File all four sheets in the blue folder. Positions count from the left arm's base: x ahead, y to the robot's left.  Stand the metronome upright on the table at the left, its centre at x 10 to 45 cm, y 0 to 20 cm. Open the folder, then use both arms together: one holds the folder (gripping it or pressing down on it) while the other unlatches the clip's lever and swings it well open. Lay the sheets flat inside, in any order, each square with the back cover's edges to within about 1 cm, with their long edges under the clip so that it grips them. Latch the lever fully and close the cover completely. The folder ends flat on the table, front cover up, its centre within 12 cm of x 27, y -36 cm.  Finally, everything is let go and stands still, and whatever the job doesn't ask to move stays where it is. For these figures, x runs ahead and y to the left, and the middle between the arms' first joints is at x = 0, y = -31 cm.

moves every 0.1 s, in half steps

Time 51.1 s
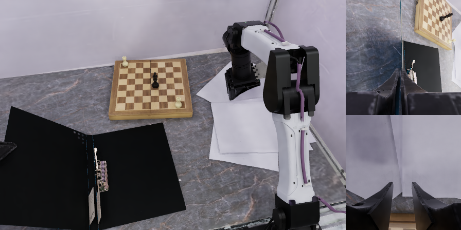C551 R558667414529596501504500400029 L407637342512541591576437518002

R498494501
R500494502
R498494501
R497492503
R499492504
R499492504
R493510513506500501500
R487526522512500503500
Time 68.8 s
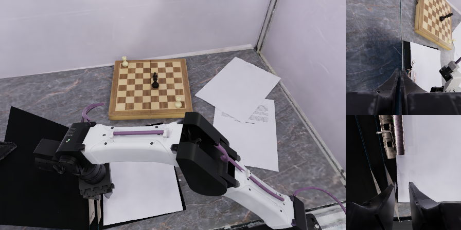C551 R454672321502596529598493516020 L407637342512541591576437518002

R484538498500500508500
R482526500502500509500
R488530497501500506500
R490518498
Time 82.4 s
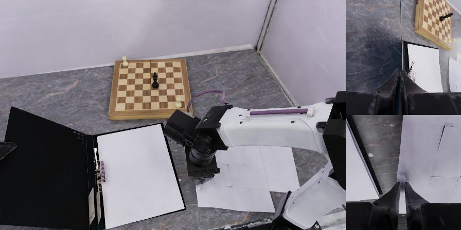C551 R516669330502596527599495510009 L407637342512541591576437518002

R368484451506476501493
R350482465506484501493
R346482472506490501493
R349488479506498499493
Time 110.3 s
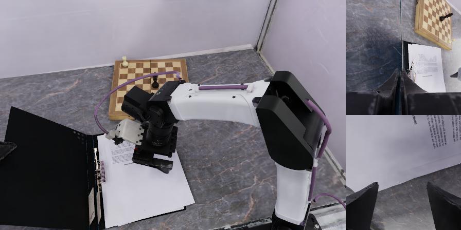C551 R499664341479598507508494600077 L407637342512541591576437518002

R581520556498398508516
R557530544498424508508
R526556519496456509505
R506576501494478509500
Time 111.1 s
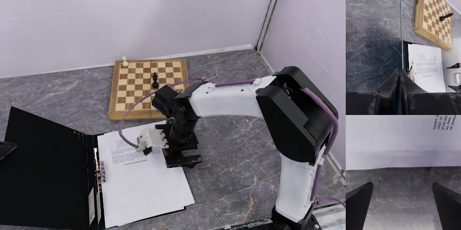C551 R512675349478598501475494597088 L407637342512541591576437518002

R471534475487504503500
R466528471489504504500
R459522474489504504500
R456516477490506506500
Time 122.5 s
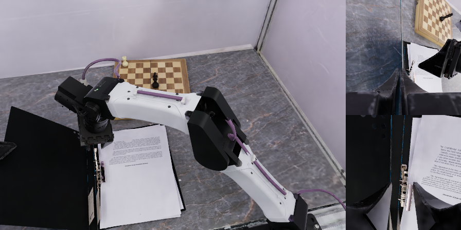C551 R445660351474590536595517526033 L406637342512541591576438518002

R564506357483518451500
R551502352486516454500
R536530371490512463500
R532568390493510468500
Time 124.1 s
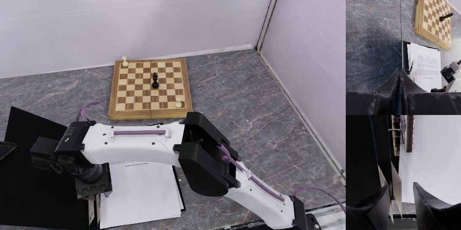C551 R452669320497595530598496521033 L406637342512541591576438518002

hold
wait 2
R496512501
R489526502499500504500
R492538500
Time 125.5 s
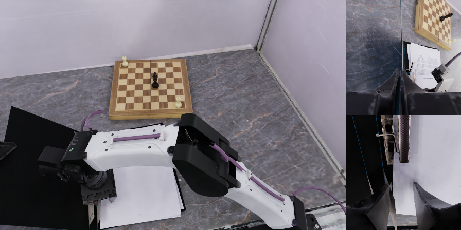C551 R453676320499595530598495521028 L406637342512541591576438518002

R494508501500500502468
R496508501498500500478
R500512500499500498492
R500512500498500500492
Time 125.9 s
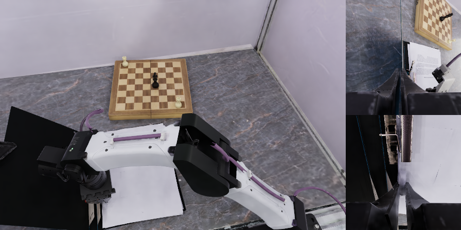C551 R453676320498595530598495521009 L406637342512541591576438518002

R500512500498500500492
R500512500
R502510500
R500504500499498498492
R500496502
R500496500
R498494500
R498494500
R496494499
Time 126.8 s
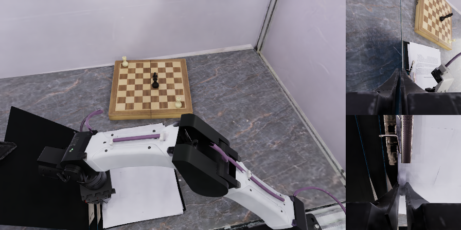C551 R453677320498595530598495521009 L406637342512541591576438518002

R496494499
R496494499
R498494500
R498494500
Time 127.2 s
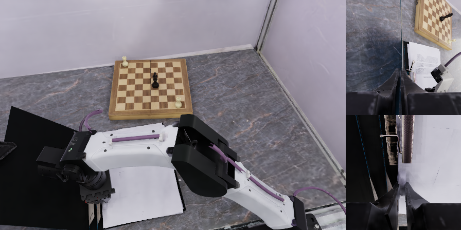C551 R453677320499595530597494522009 L406637342512541591576438518002

R498496500
R496496499
R498496500
R498496500
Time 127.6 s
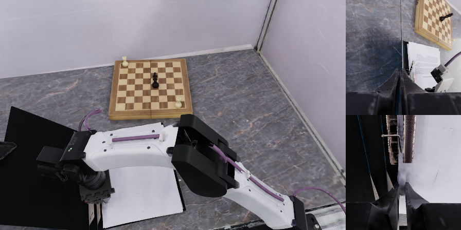C551 R452676320498595530597495523009 L406637342512541591576438518002

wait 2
R499496498
R499494496
R499494496500500502514
R501496496500500502513
R500496498500500502512
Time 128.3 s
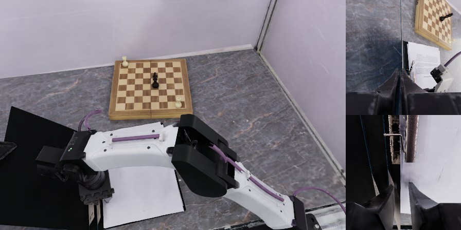C551 R452676320498596529597496523020 L406637342512541591576438518002

R504496501
R506496501
R506496501
R506496499
R519476498499500494500
R532456495499500487500
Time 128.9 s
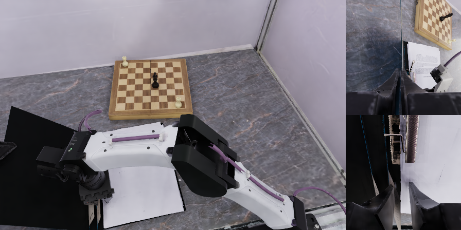C551 R452676320498596529597495523021 L407637342512541591576438518002

R515424506501498494500
R497394514501494502500
R461398554509490523500
R440418589516486537500
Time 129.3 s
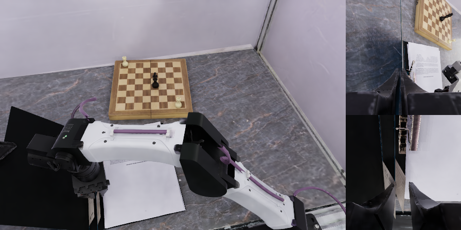C551 R450666320495595530597497525021 L407637342512541591576438518002

R446446625518486539507
R438448650520486546507
R439446654522488546508
R441444648522488546500
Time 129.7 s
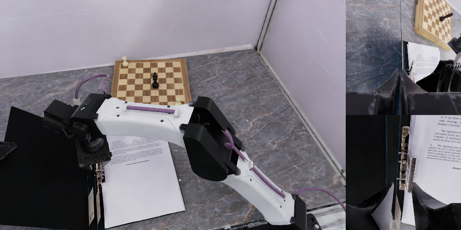C551 R446663342480591535595510529029 L407637342512541591576438518002

R453450614518492537505
R468460585512496527500
R476466548508496520500
R480470524507496516500
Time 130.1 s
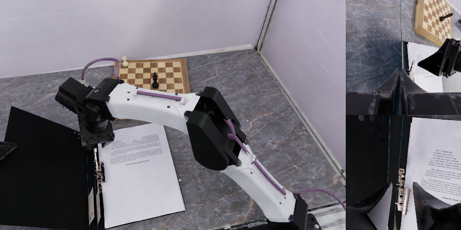C551 R444661355472588539594517530032 L407637342512541591576438518002

R477472511505496514500
R480474508506498512500
R484474507506498510500
R484474507506498510500
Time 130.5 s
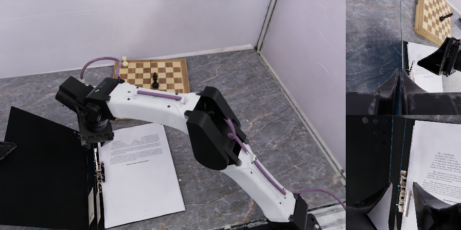C551 R443661355470587539593518531032 L407637342512541591576438518002

R486474507504500509500
R488476506504500509500
R493478504503500507500
R493480503
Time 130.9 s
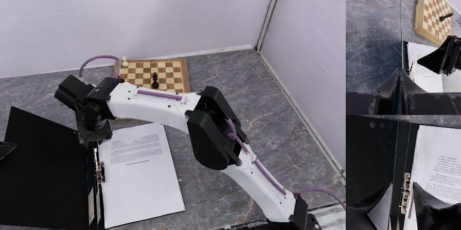C551 R442659356467586540593521532032 L407637342512541591576438518002

R498486501
R500494498
hold
hold
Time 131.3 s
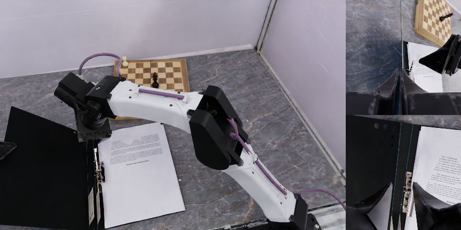C551 R441657356466585540592522532032 L407637342512541591576438518002

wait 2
R493514503501500502500
R487526503503500507500
R489544502
R494558501501500502500
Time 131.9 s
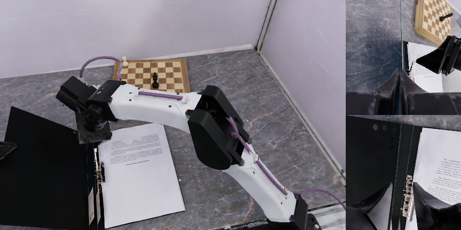C551 R441661356465584541592523532032 L407637342512541591576438518002

R496556499500500500500
R499550498500500498500
R501540496
R505536495497500493500
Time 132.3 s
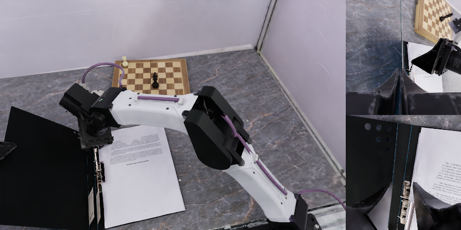C551 R441665356464584541592523532032 L407637342512541591576438518002

R505528495497500493500
R505524497
R505524497
R505524497
R505524497
R505524497
R505524497497500495495
R505522497499500496495
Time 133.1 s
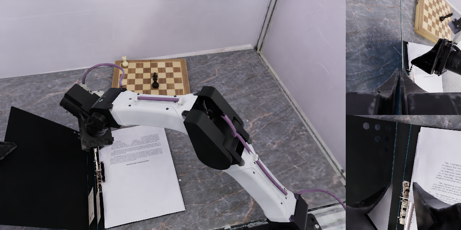C551 R441665356465584541592523532030 L407637342512541591576438518002

R505522497499500496495
R505522497499500496495
R505520497499500496495
R503516497499500496495
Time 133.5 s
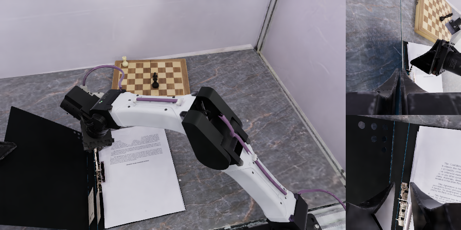C551 R441668356466585541592522532023 L407637342512541591576438518002

R503508497499500498495
R502502499500500500495
R500498498500500500495
R500498498500500500495
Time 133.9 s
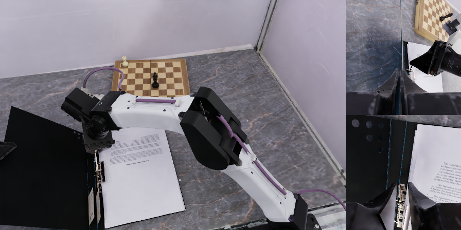C551 R442669356467585540592521532017 L407637342512541591576438518002

R498494500500500500495
R498494500500500500495
R498494500500500500495
R498494500502500500495
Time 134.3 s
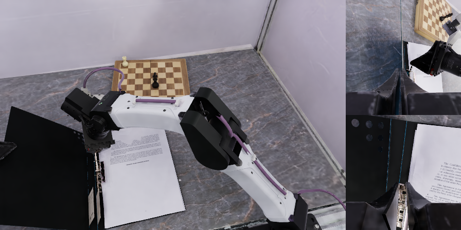C551 R442669356467585540592521532011 L407637342512541591576437518002

R498494500501500502495
R500494502500500502495
R500494502500500500495
R500494502501500502495
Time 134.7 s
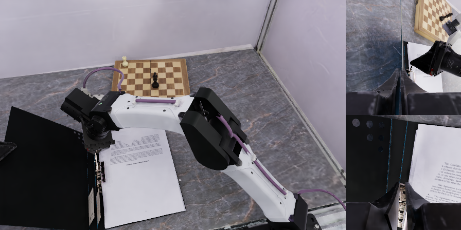C551 R442669355467585540592521532010 L407637342512541591576437518002

R500494502500500502508
R500494502
R498494501
R498494501
R498496501
R498494501
R500494502
R500496500
R498496500
R498496500
R500496500
R498496500
R500496500
R503484497504502499500
R505474495509504498500
R508460483513506499500
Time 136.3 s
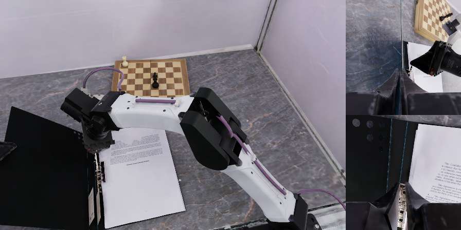C551 R442669355467585540592521532010 L407637342512541591576437518002

R510448474516506500500
R513440460520506501500
R513440452520506501500
R511452451518506502500
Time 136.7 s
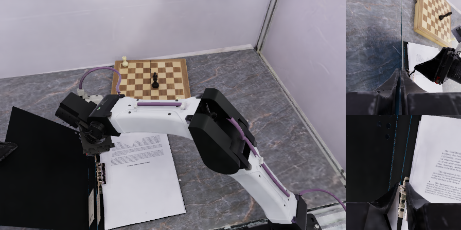C551 R443663350468583547593517534010 L407637341513541590576437518002

R509462455514506503500
R504474466507506504500
R502480476503504505500 L496500501
R498482483501504504514
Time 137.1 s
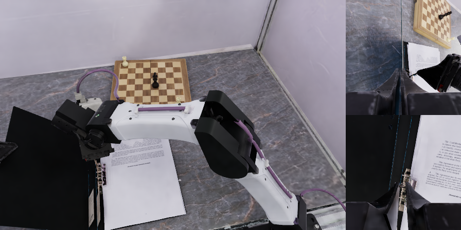C551 R444662346469581550593515534011 L407637341513541590576437517002

R497484485501502504514
R497484485501502504512
R500486490
R502488492
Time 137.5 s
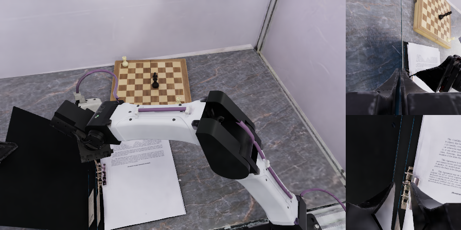C551 R444660345468580550593516533024 L407637341513541590576437517002

R501490494
R502502490488496499500
R503516488474490498500
R503526507457488498500
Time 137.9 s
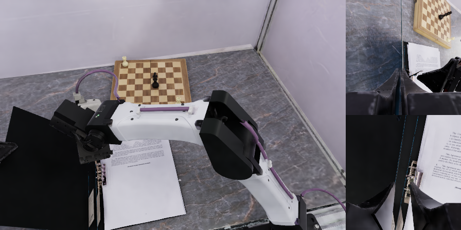C551 R444659342466583545592519535024 L407637342513541590576437517002

R497528530449488500500
R493528558456494502500
R498548563466496496500
R506560534478496491500
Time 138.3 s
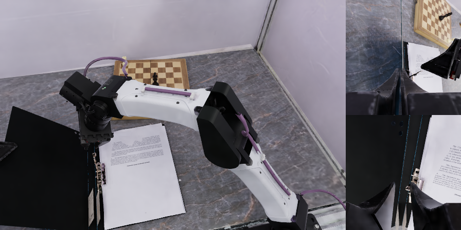C551 R442656352461586531591531529024 L407637342512541591576437518002

R503554513488494489500
R502542499492494490495
R500534502496494493495
R499534504497496493495
